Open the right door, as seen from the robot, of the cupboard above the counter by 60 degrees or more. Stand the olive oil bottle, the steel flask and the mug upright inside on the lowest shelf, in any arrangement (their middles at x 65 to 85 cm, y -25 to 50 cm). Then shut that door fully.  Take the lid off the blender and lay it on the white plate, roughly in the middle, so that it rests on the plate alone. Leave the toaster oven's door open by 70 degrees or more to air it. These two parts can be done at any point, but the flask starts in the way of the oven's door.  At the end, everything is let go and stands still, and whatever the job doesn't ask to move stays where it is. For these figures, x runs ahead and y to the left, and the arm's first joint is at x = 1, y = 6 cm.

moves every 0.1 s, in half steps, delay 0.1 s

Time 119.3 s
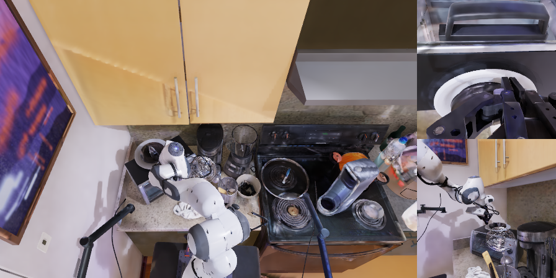C552 R433810443468590529421491439000e508720323

R542536466481506477500
R541534469482506480500
R540532471482506480500
R539530473484508481500
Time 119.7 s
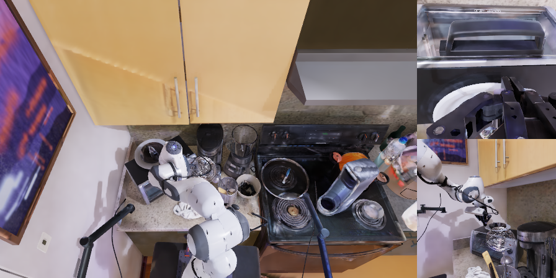C552 R435812439472593523421492439000e507720323

R540530476484508481500
R539530475484508481500
R536528480488508482500
R534526486492508484500
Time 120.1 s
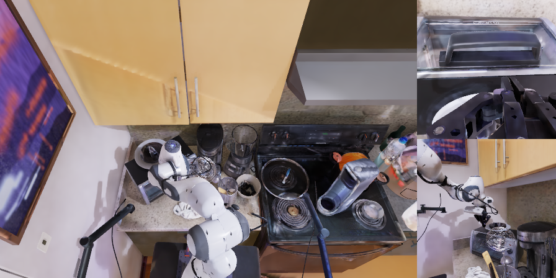C552 R436813437475595519421491439000e507720323

R532526490493508486500
R532524490493508486500
R534524490493508486500
R532524491493508486500
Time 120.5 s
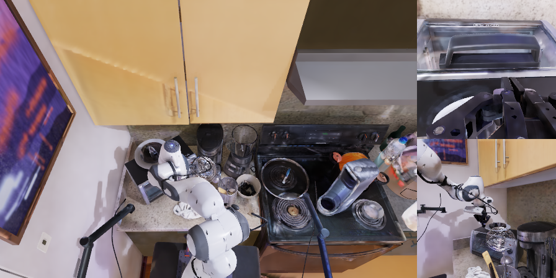C552 R437813436478596518420493440000e507720322

R526520494494506489500
R517516496496504494500
R507508499
hold
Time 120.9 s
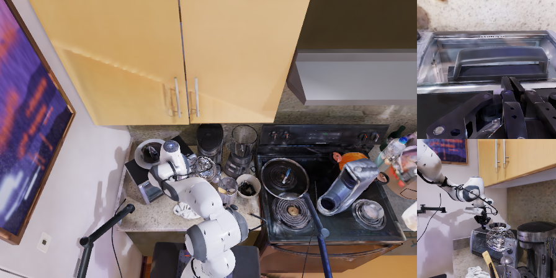C552 R440816435482597517418495442000e506720322

hold
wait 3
R483514499492498492500
R468532500485498485500
R461548501483498484500
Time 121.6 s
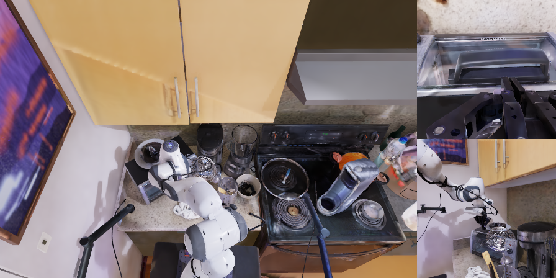C552 R440818434485598513419496442000e502720325

R454558507485498485500
R460560507489500491500
R471558507492500494500
R482548506
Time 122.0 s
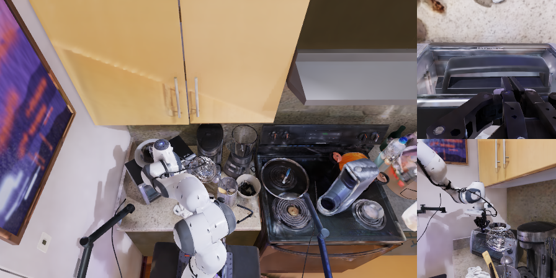C552 R436825434492599508419498442000e495720329

R488540504
R495528496499500508500
R501524487500498511500
R507518479502498512500
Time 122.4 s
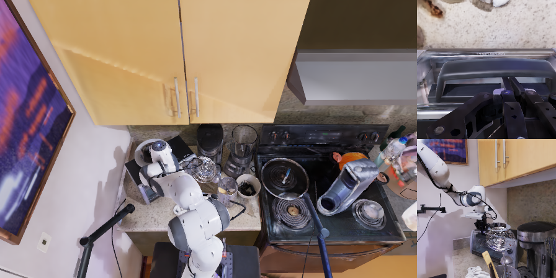C552 R436830434494600506418499443000e491720331

R511518468503498514500
R519516454504496517500
R528516442503496519500
R541524428506496522500
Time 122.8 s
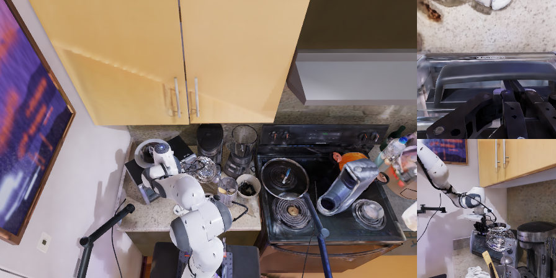C552 R439832430491599507418496443000e496720328

R549530418507494525500
R548536414509494525500
R545544412510494528500
R540552413511496531500
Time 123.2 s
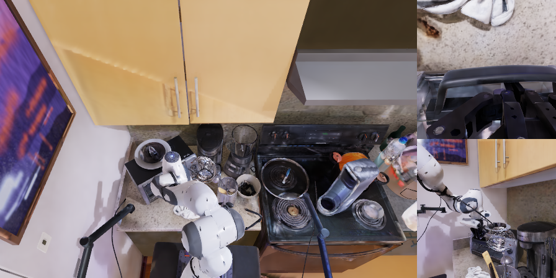C552 R446837423485598509418492443000e506720323

R537558416513496531500
R533566420514496534500
R528570427513496536500
R522566436512496535500
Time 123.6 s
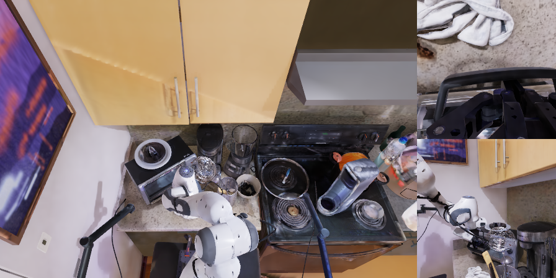C552 R453846413473595513420485442000e516722318

R515572443511498537500
R503574451509500541500
R492556462507500535500
R488544471506500528500
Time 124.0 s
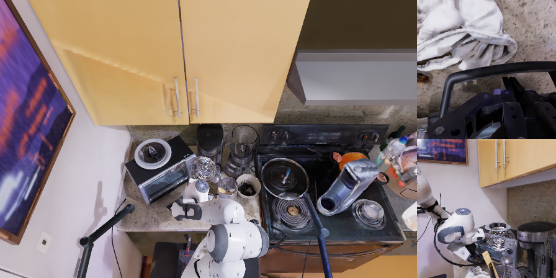C552 R459858407460590516422476442000e525726320

R482534480505502524500e558532539
R482528486506502522500
R484528487506502522500
R483518489506502518500
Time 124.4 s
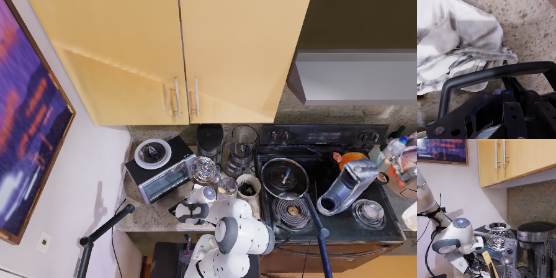C552 R459863405453587516424470442000e531729324

R482508492505502513500
R485490489503502514500
R486480486501500513500
R493454480497500518500
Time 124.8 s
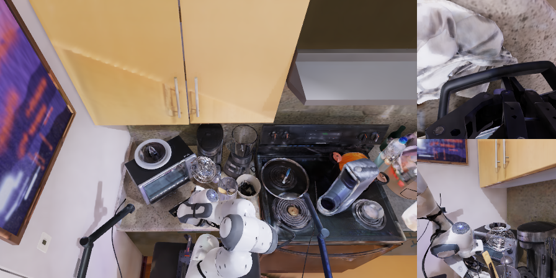C552 R459863404450585516425467442000e535731322

R497430475493500523500
R498402480493502521540
R493382486499502519540e528532349
R489362491501502513540e518536345
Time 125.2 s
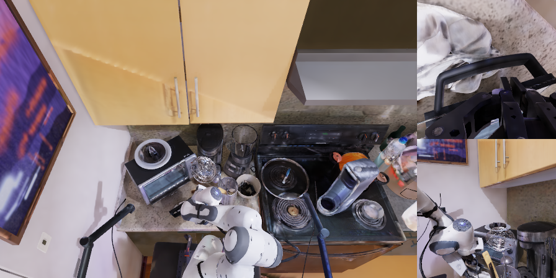C552 R460854402446583512427461444012e537733310

R489354491502502510540
R489392491501502509540
R488432493501502509540
R489470491501500507540
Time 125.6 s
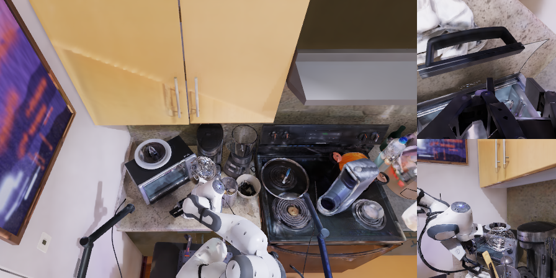C552 R460836402444581514428460444050e538737294

R487492490500500506537
R489500491498500504529
R489500489498500504520
R489500491498500504512
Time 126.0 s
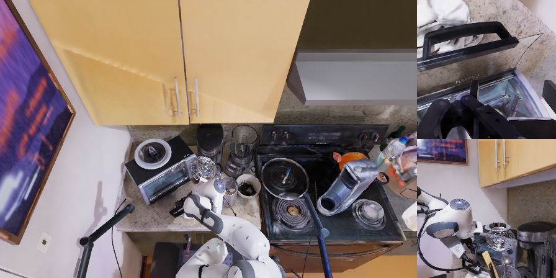C552 R460836402443581514428459444082e539738292

R490500492
R492500494
R493498497
R496498500
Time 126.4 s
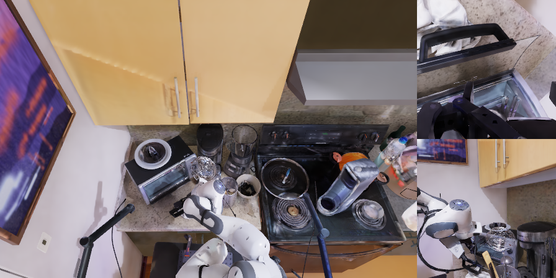C552 R459836401443581513428458444083e539738291

hold
hold
hold
hold
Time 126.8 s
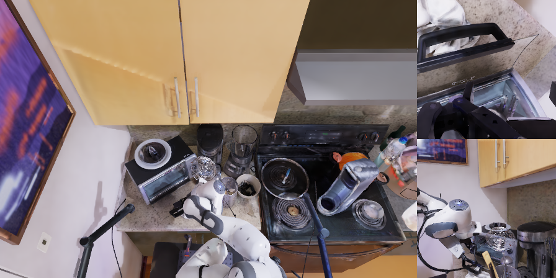C552 R459835401442580513428458444083e540739291

hold
hold
hold
hold
hold
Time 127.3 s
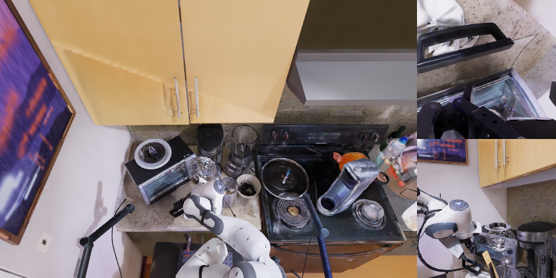C552 R459836400442580513429457444083e540739291

hold
hold
hold
hold
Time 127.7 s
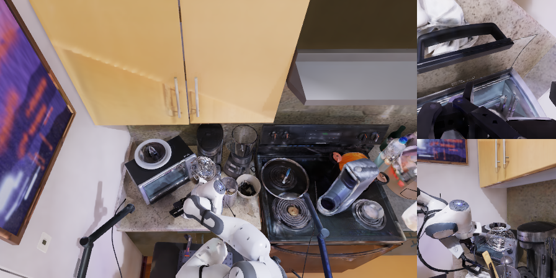C552 R459835401442580513429457445083e540739291

hold
hold
hold
hold
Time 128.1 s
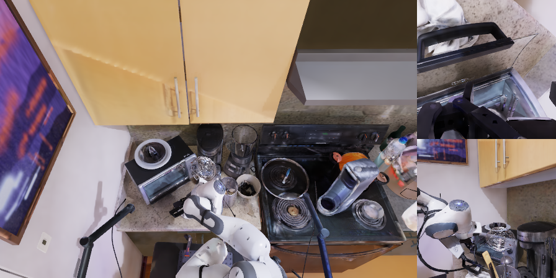C552 R459835401442580513429457444083e540739291

done
